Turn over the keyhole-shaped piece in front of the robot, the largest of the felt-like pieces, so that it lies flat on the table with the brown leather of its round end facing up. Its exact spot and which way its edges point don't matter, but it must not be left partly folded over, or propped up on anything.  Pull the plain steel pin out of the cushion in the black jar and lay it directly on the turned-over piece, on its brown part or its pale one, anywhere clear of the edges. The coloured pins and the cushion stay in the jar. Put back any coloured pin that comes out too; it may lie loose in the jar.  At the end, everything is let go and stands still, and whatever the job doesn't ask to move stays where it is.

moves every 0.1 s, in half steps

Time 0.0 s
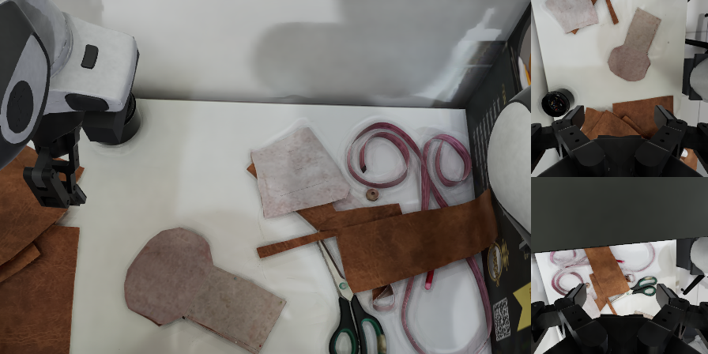C566 R568647307499600498485498401085e553561191 L451644321501600500489500401085e438562203

L518522489505490503492
L535542479510478506492
L545554470514472508494
L553568459518468508493
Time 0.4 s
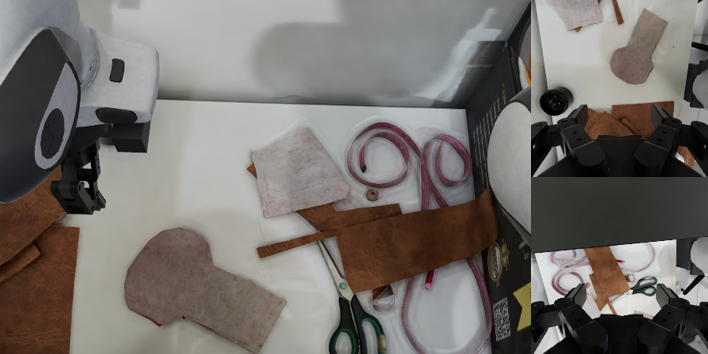C566 R568647307499600498485498401085e553561191 L455649320498600503497503400076e440563201

L553574454521464507493
L548568456521466507494
L549570454521466507492
L551570455521464507492
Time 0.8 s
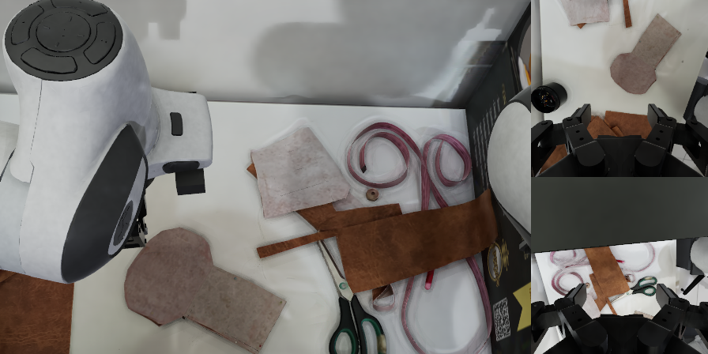C566 R568647307499600498485498401085e553561191 L463658315492599510513511402067e442566195

L549564459521466507492
L549568459521464507491
L549570459521464507493
L545564461522466506494
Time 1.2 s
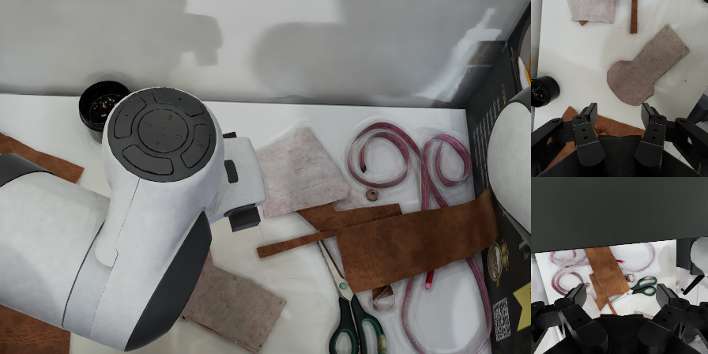C566 R568647307499600498485498401085e553561191 L471667310485597517528521406055e444568191

L545568461521466507492
L548570460521464507492
L545566466519466506494
L549572463518466505493
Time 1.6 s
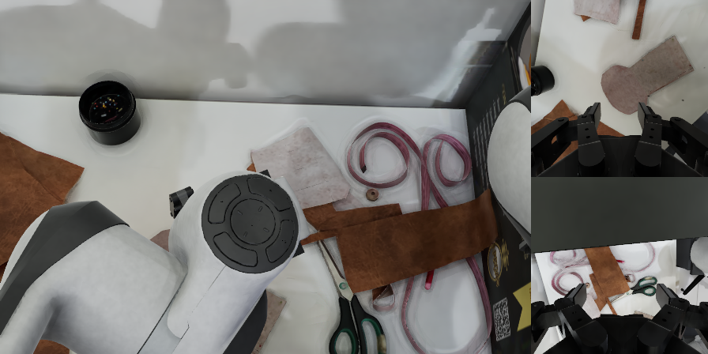C566 R568647307499600498485498401085e553561191 L478675305477594525541533415046e447569190

L554576462518464505493
L550574464516466504494
L551576462515464506492
L554576466513462505492
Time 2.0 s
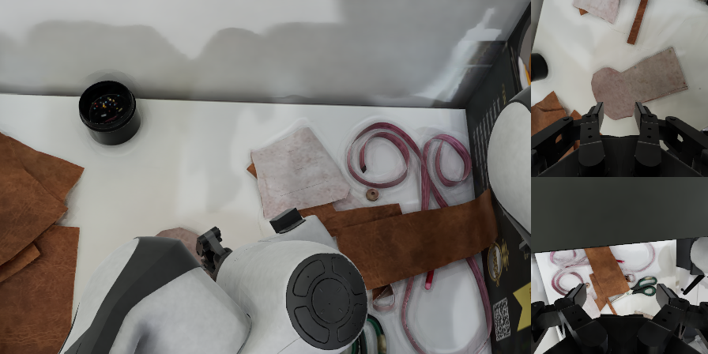C566 R568647307499600498485498401085e553561191 L484685299468590530552543426036e453569192

L555568472511464504492e586492540
L561572470512464502491e594496542
L561570470512464502493
L556566470512466502494
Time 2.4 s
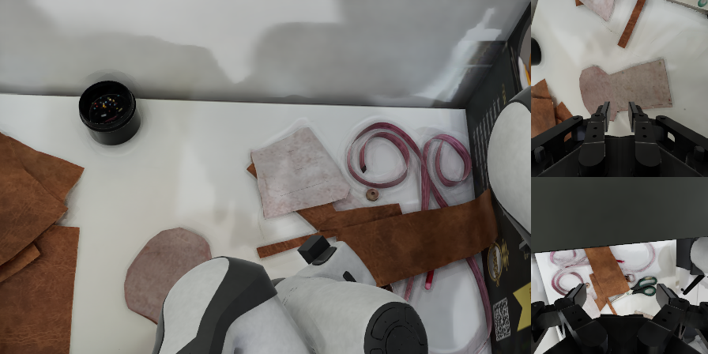C566 R568647307499600498485498401085e553561191 L492694295460586532561551439024e465569196

L543550476507474499500
L537542480504476500492
L530536483504478500492
L526534483504478500494
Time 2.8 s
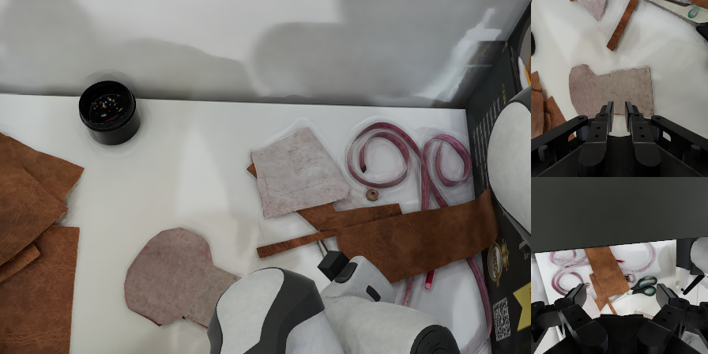C566 R568647307499600498485498401085e553561191 L497699292456584532565554447016e472571198

L523530481503480502500
L517526482503482502500
L514522483502484504500
L511518485502486504500
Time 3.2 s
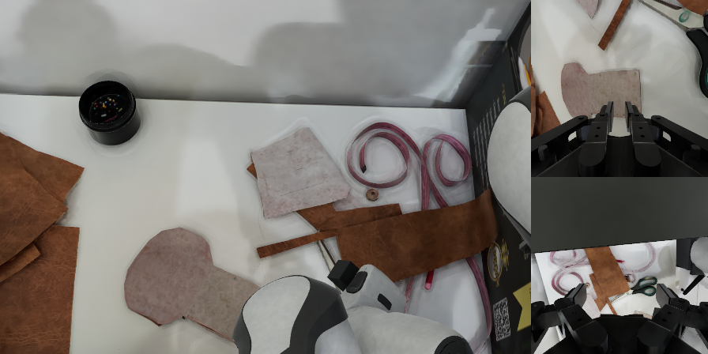C566 R568647307499600498485498401085e553561191 L500704290454583531568556453016e477572199

L510516487502486504500
L508516491502486504500
L504512493502488504500
L502508497502490504500e521522487
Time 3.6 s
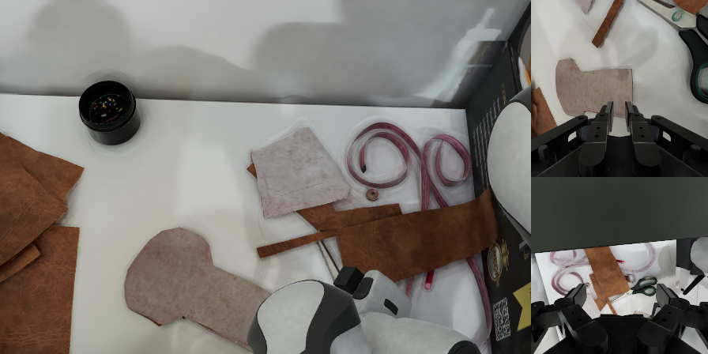C566 R568647307499600498485498401085e553561191 L502706288453583530570556455016e479573200

L498504499502492504500e515520486
L495502501504492505500
L494500503503494506500
L494500503501494505500
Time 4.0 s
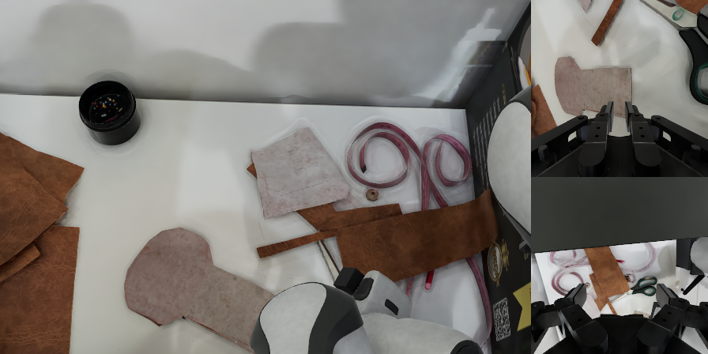C566 R568647307499600498485498401085e553561191 L502706288452583529571556457016e480574199

L496500502502496504500
hold
hold
hold
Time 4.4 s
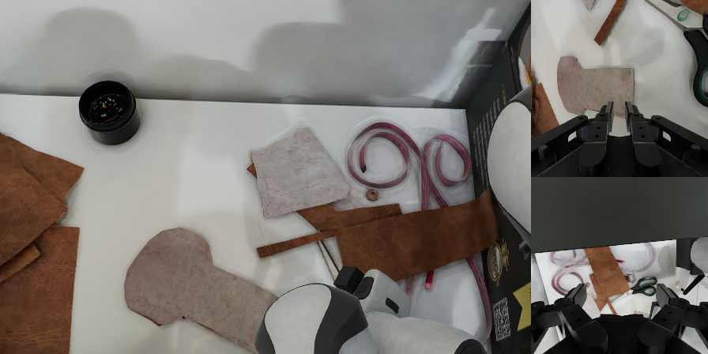C566 R568647307499600498485498401085e553561191 L502706289450582530570558459016e481576198

hold
hold
hold
L499516497
L499530497
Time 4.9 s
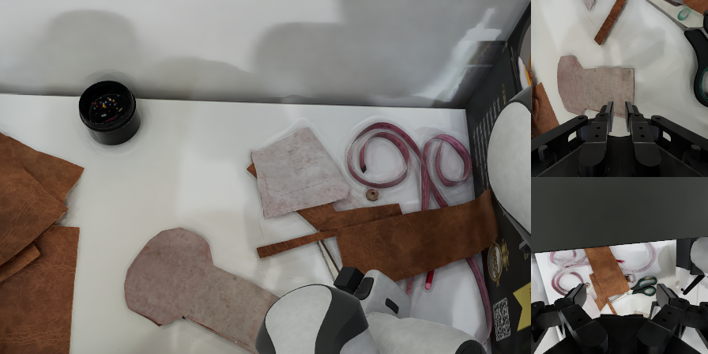C566 R568647307499600498485498401085e553561191 L501707288450581529570558459016e482576198

L498540499
L502530504
L504526509
L505524512
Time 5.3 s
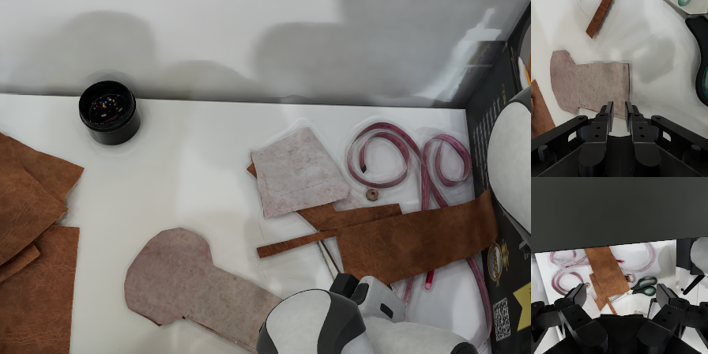C566 R568647307499600498485498401085e553561191 L500711287448581528570558459016e485578199

L506524510503502495500
L506524510503504495500
L505520512503504495500
L502516513504504498500
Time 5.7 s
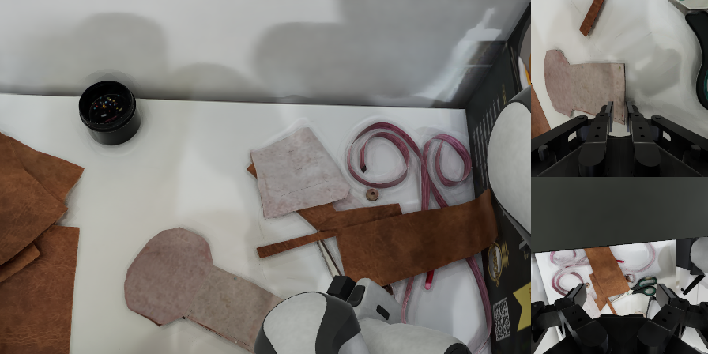C566 R568647307499600498485498401085e553561191 L500714287449581527570558459016e488579200

L498514515504504498500
L500508516502504497500
L503506515503504495500
L505504512503504495500e502506497
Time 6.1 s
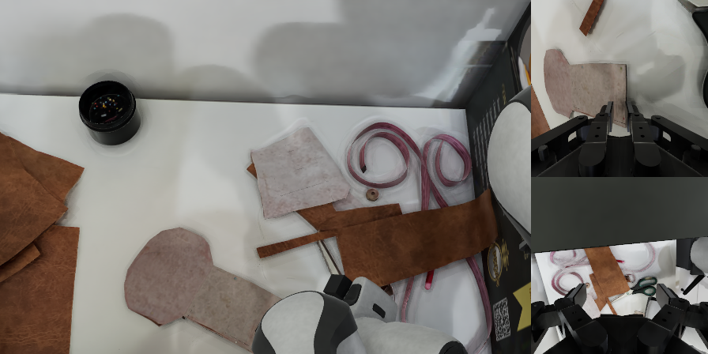C566 R568647307499600498485498401085e553561191 L499715288448581527570559460016e489580201

L506502510503506495500
L507502508502506497500
L506502510502506497500
L503502506502506497500
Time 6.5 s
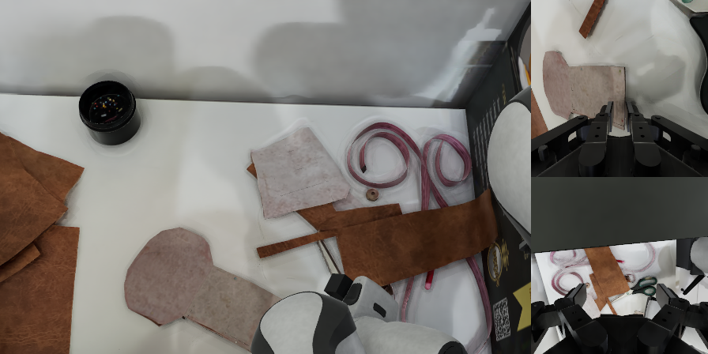C566 R568647307499600498485498401085e553561191 L500716289449581528571558460016e489580201

L501500505
L500500504
L498500503
L496500502
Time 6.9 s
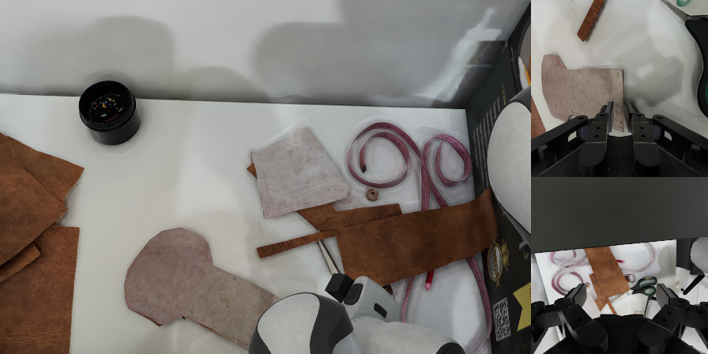C566 R568647307499600498485498401085e553561191 L500716289451582529571557459016e489580200

L496498502
L495498501
L495498501
L495498501
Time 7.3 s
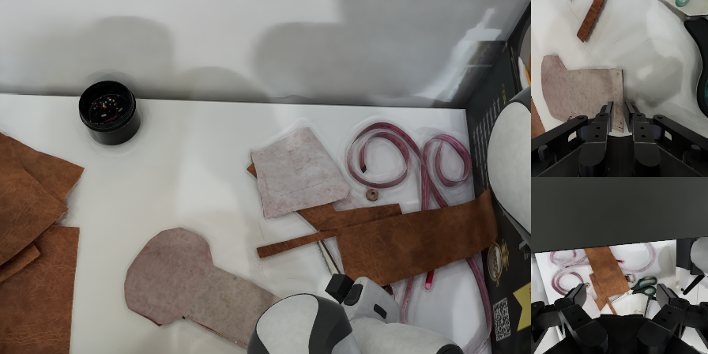C566 R568647307499600498485498401085e553561191 L500716289451582529571557458016e489580200

L495498501
L495498501
L495498501499498502484
L495498501499498502484
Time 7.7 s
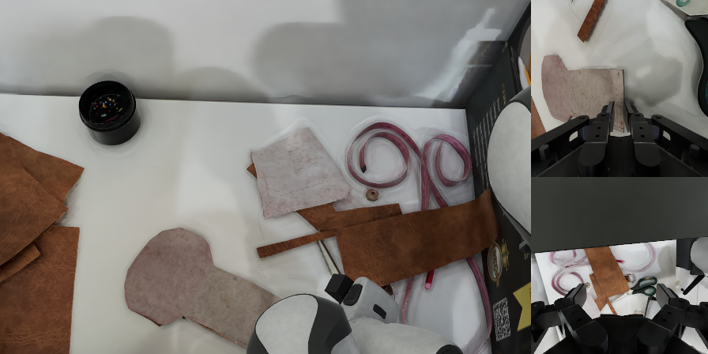C566 R568647307499600498485498401085e553561191 L500716289451582530571558459011e489580200

L497498501499498502487
L504500498500500500491
L509500496498500499491
L510500494498500499491
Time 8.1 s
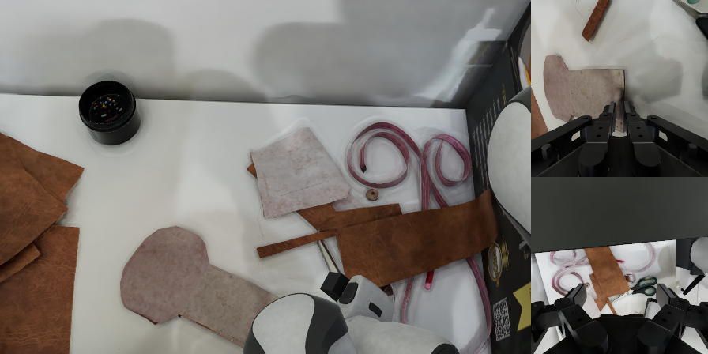C566 R568647307499600498485498401085e553561191 L499716290450581530570558459009e489581200

L510500494
L510500494
L507500495
L503500495
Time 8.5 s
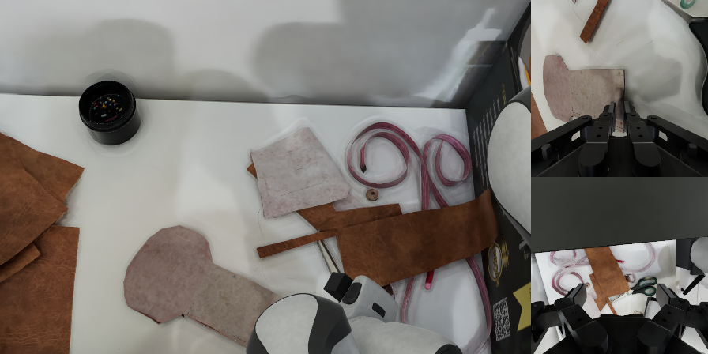C566 R568647307499600498485498401085e553561191 L500716290451581530570558459009e489581200

L500500496
L499500495
L499500495
L499500495
L499500495
L499500495
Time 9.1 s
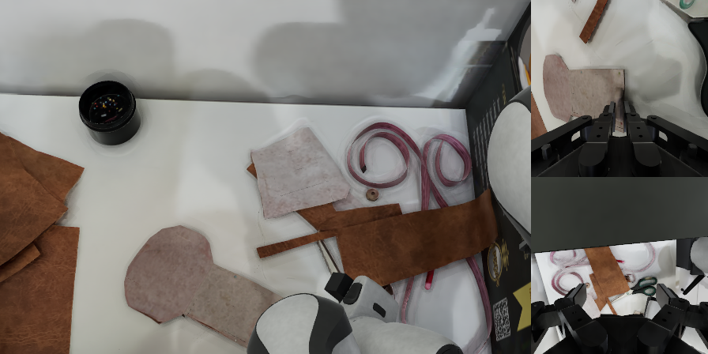C566 R568647307499600498485498401085e553561191 L500716290450581530570558459009e489581200

L499500495
hold
hold
hold
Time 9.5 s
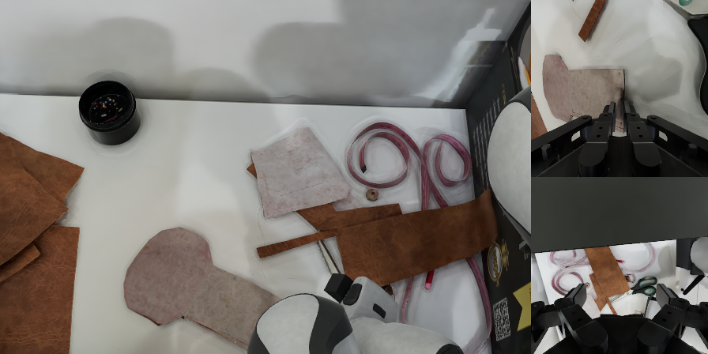C566 R568647307499600498485498401085e553561191 L500716289450582530570558459009e489580200

hold
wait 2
L493470505497500494491
L486438508492500486491
L478412510488500481491
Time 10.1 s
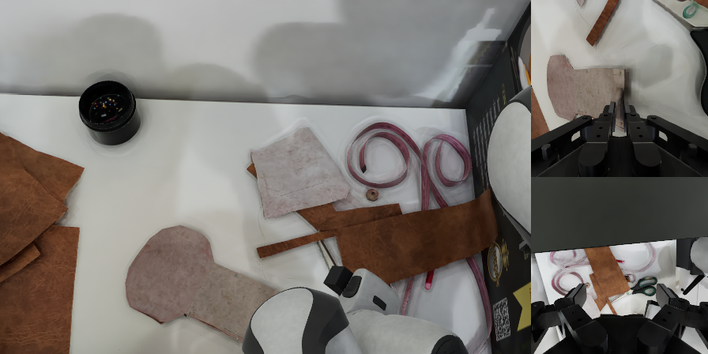C566 R568647307499600498485498401085e553561191 L500710291453583529573555459009e485578199

L472404505483502477491
L467408497481502477491
L465412496481504477491
L474442497487504486491
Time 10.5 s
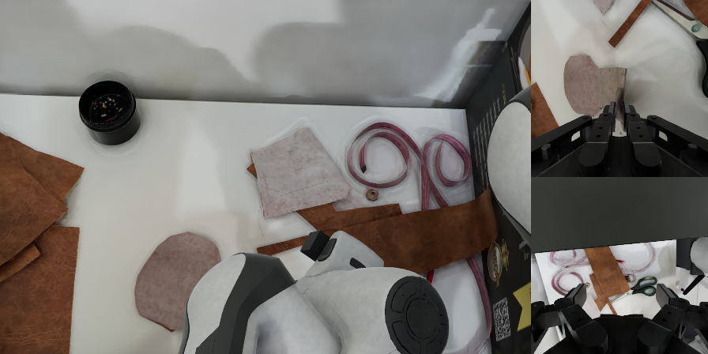C566 R568647307499600498485498401085e553561191 L497696292463591520579542456009e469568199

L485466498495506493491
L491488500
L494494503
L494496506
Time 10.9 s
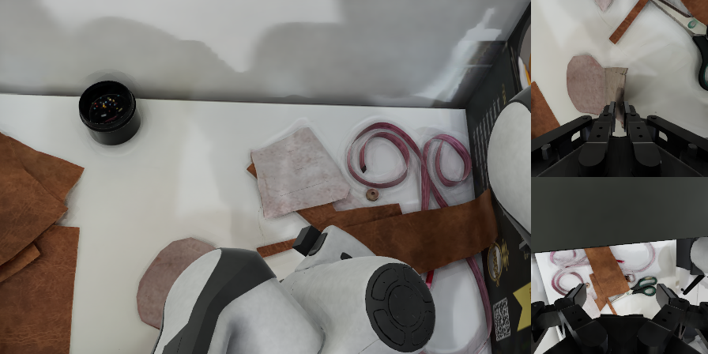C566 R568647307499600498485498401085e553561191 L496694291466592519580539454009e464567199

L493494508
L495494509
L495494509
L498496508
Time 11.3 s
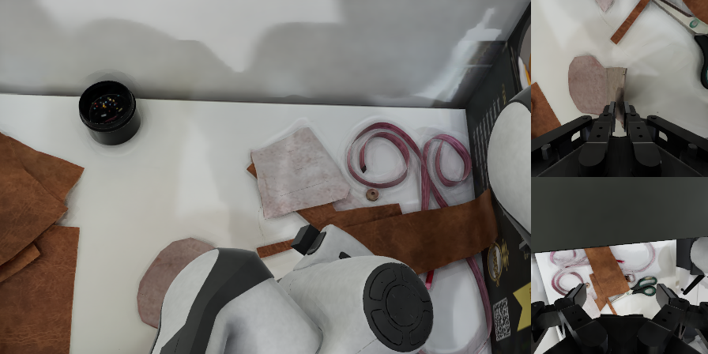C566 R568647307499600498485498401085e553561191 L495693291466592519579539453009e464567198

L499496506
hold
hold
hold
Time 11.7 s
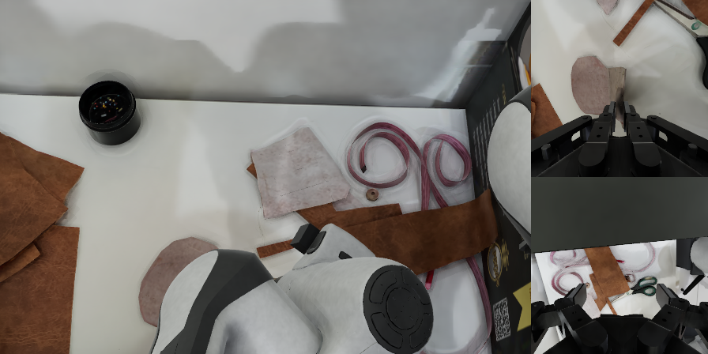C566 R568647307499600498485498401085e553561191 L495693292465592521579540453009e463568197

hold
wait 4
L512474495490502485491
L523444492482506471491
L529418489474510460491
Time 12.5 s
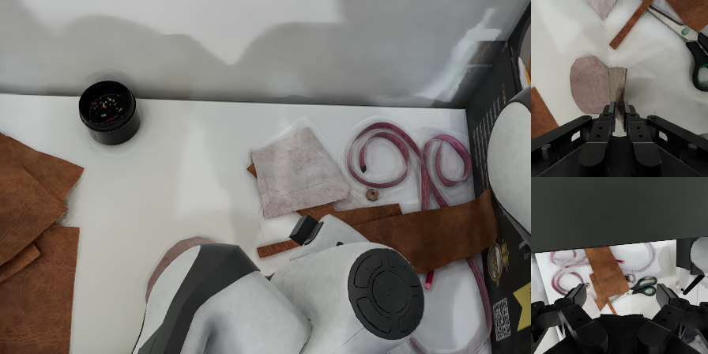C566 R568647307499600498485498401085e553561191 L497689292474595517581531450009e459567197

L529404485471512458491
L522406482478510469491
L513412482486508480491
L509414484492504491491
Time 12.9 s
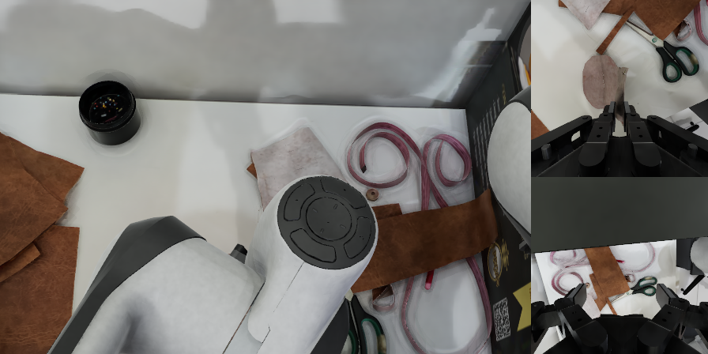C566 R568647307499600498485498401085e553561191 L500678292489599508582514444009e449566195

L508414486494504494491
L507414488494502494491
L503414490493502496491
L500416491495502497491
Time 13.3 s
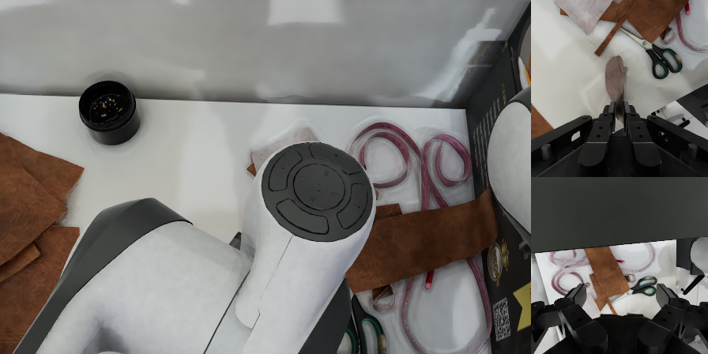C566 R568647307499600498485498401085e553561191 L501665291494600506581508443009e444570189

L498416492494502499491
L494424494496504500491
L493432496
L473472510495502501491
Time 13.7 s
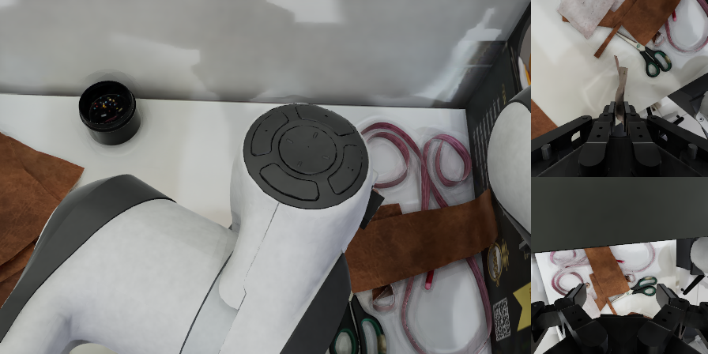C566 R568647307499600498485498401085e553561191 L502656291497600505581505441009e443573186

L455508523495500501491
L446530527493500501491
L435548537493498501491
L431556548494498499491
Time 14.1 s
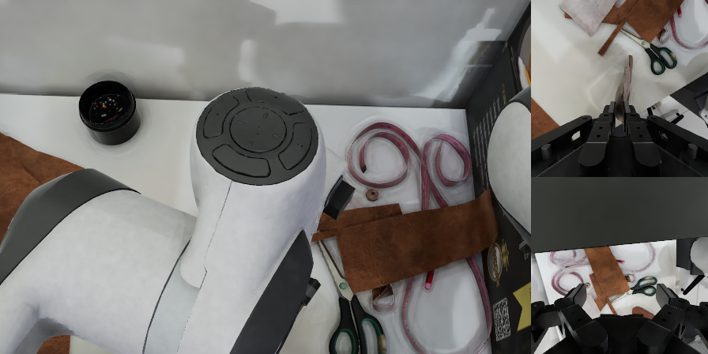C566 R568647307499600498485498401085e553561191 L496659294499600503580502440009e443572187

L443550544494498499491
L441552547492498498491
L442554550493498496491
L449548545493500496491
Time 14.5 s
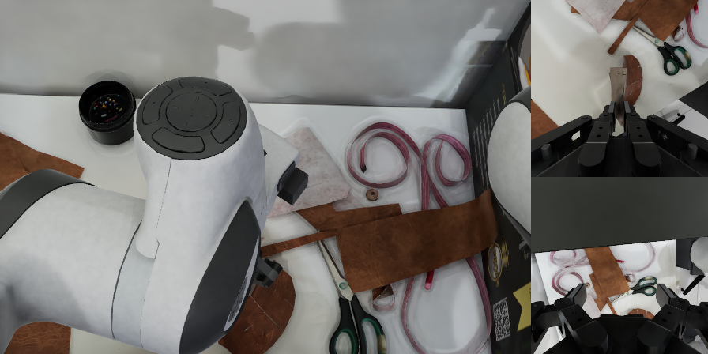C566 R568647307499600498485498401085e553561191 L488666299502600501580499441009e446569191

L444552546491500495491
L440556549491500495491e536456578
L444552546491498495491e534458582
L440556549490498494491
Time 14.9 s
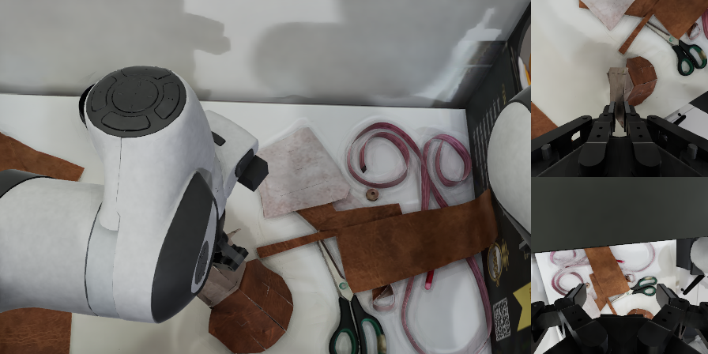C566 R568647307499600498485498401085e553561191 L481672304505600499580495440009e449565198

L439558550489498491491
L446554547489498491491
L442558550489498491491
L441562551487500490491
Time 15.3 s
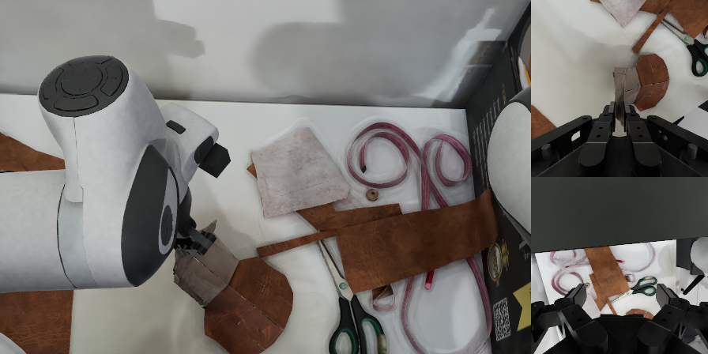C566 R568647307499600498485498401085e553561191 L472680310510599495580489441009e451559211

L445556549489500491491
L442558554487500490491
L441560559487500490491
L447554557489500491491
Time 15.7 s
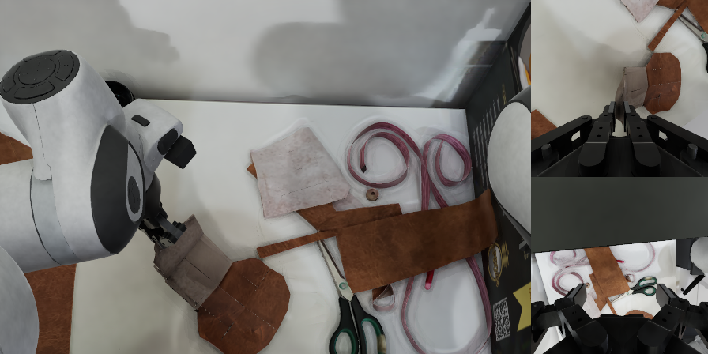C566 R568647307499600498485498401085e553561191 L464687314515599492579483442009e450555224

L443560560487500490491
L439562562487500490491
L443558560489500491491
L439562562489500491491
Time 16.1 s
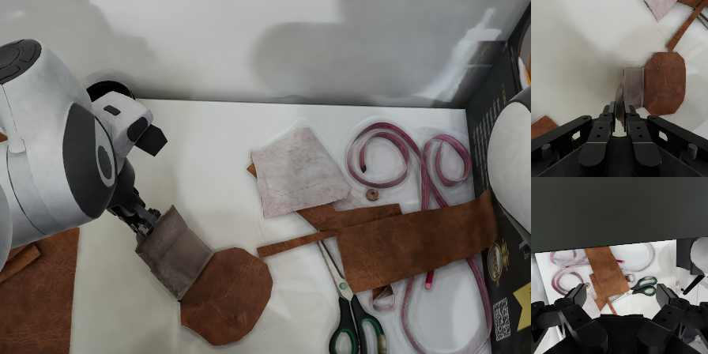C566 R568647307499600498485498401085e553561191 L457693320519597488579477442009e447553240

L437566563487500490491
L442562557489502491491
L442562557489502491491
L447558553491500492491
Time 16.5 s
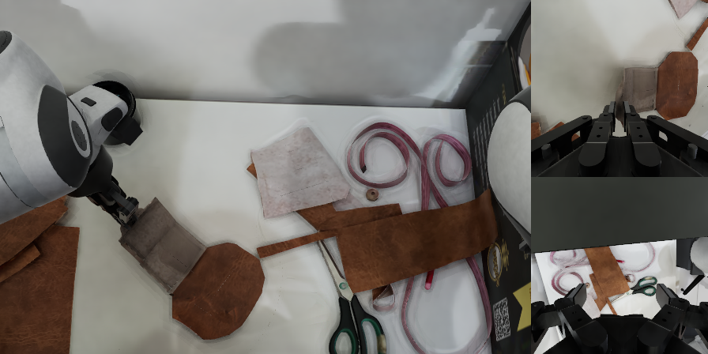C566 R568647307499600498485498401085e553561191 L448701327524596484577471443009e442555257

L452554548491500492491
L457548543492500493491
L463540537494500494491
L469534531495502497491
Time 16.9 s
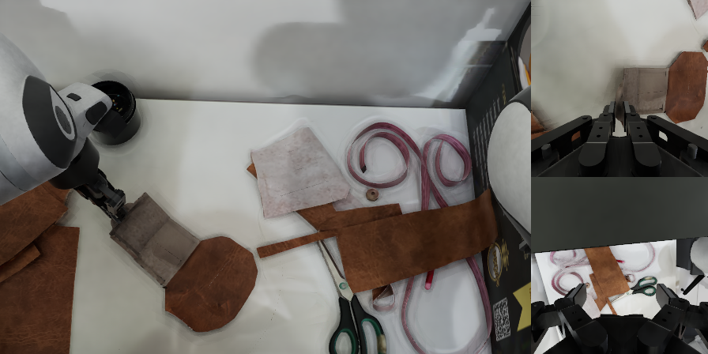C566 R568647307499600498485498401085e553561191 L443707331527595482576467444009e438558266

L473528528
L475524525
L475524523
L474524522
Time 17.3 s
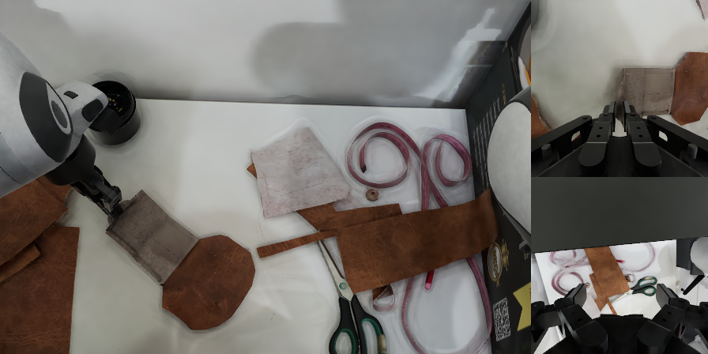C566 R568647307499600498485498401085e553561191 L442709333527594481576467444009e437560270

L474524522
L476522518
L479520516
L483516513
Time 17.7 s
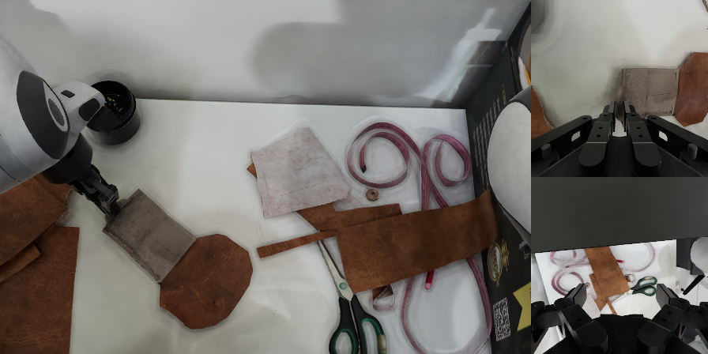C566 R568647307499600498485498401085e553561191 L440710334528594481576466444009e436560272

L484514512
L484512512
L484512512
L487510511
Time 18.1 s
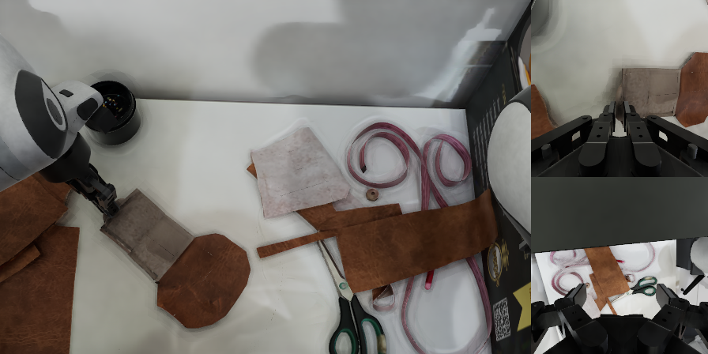C566 R568647307499600498485498401085e553561191 L439711335527594480576467444009e435561273

L493508508
L498506503
hold
L504498500
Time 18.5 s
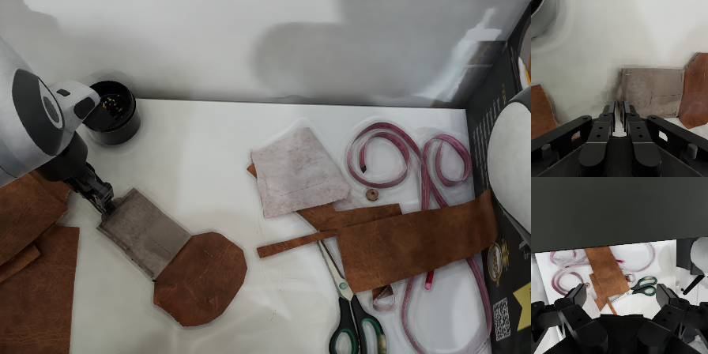C566 R568647307499600498485498401085e553561191 L438712336527594480576466444009e434562275

L505496499
L503496499
L501496498
L499496497
L499496497
L499496497
L501496498
L501496498
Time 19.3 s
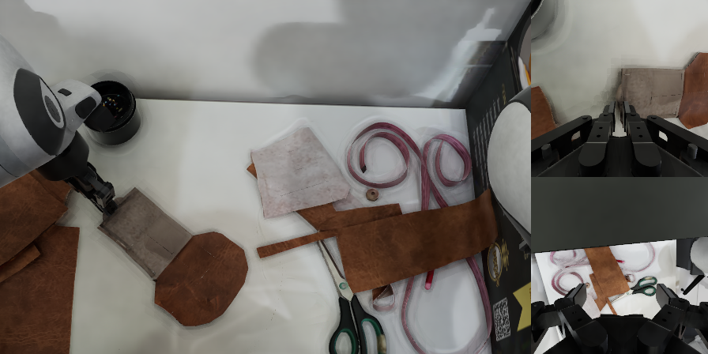C566 R568647307499600498485498401085e553561191 L438712336527594480576466444009e434562275

L501496498500498500514
L501496498500498500513
L501496498500498500513
L501496498500498500506
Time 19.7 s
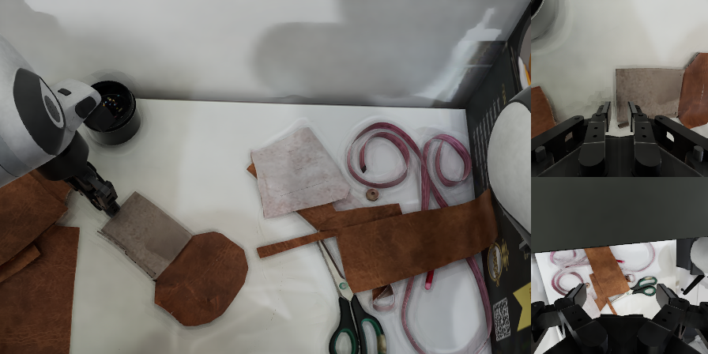C566 R568647307499600498485498401085e553561191 L438712336527594480576466444022e434562275

L502496497
L502498497
L502498497
L503500495
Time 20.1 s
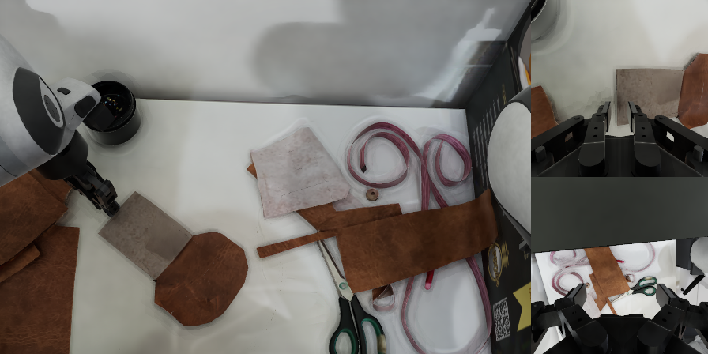C566 R568647307499600498485498401085e553561191 L438712336527594480576466444022e434562275

L502500497
hold
hold
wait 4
L504462514
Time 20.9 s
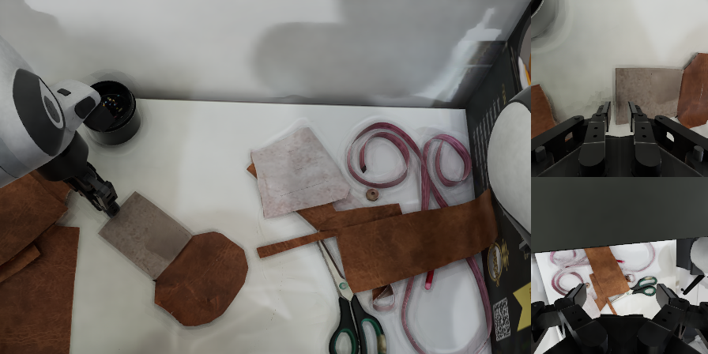C566 R568647307499600498485498401085e553561191 L438712336527594480576466445022e435561274

L503426527
L500406544505500499500
L494400554513498498500
L490420554525496496506
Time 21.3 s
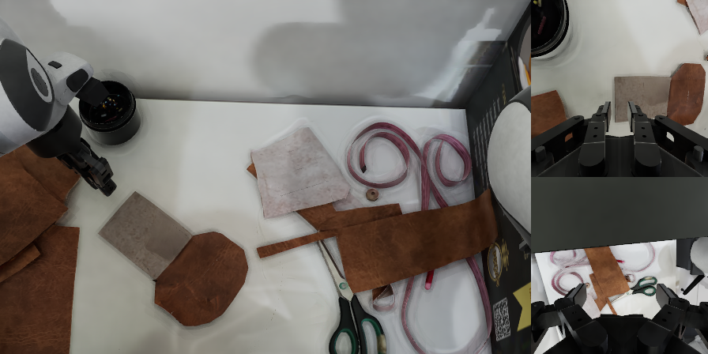C566 R568647307499600498485498401085e553561191 L439700342528595485577468444023e437559268

L488444546535492490506
L485464542544492488509
L478480538550492489500
L475488536552492493507
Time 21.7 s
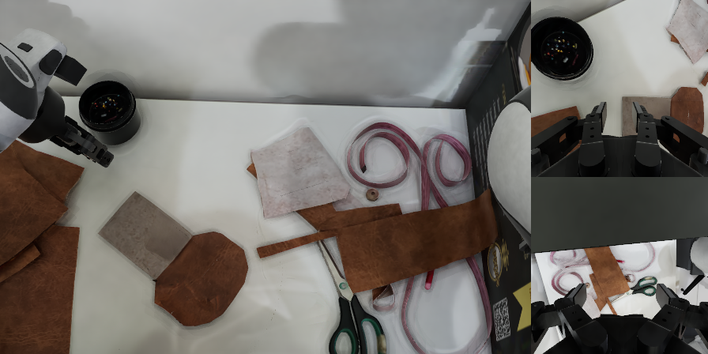C566 R568647307499600498485498401085e553561191 L438693350536593507579474444033e438556261

L474488538554494494500
L473486540553494496508
L472484541553494496505
L473484544553492496509
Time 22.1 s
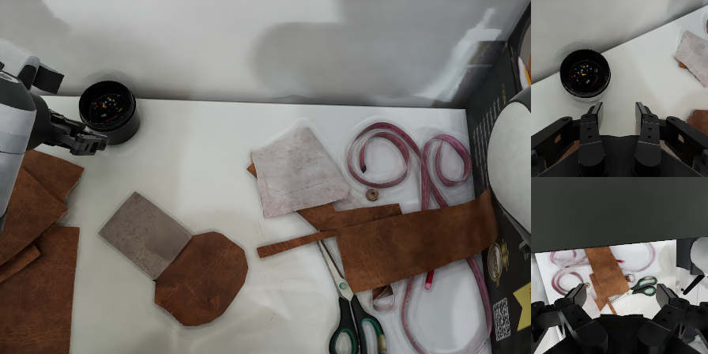C566 R568647307499600498485498401085e553561191 L435690356540585534581484444041e439556259

L473486544552492497505
L474490545552492497508
L477496544552492497500
L483512555537496500500
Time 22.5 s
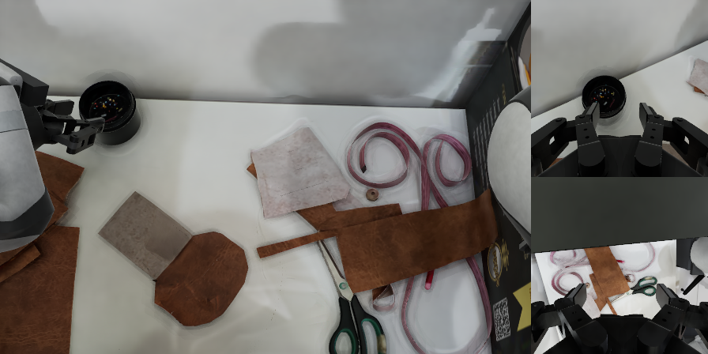C566 R568647307499600498485498401085e553561191 L433687362540571558585496447050e438556259

L487526559523500499500
L490534561512504502500
L492538562506504501500
L495542557503504502500
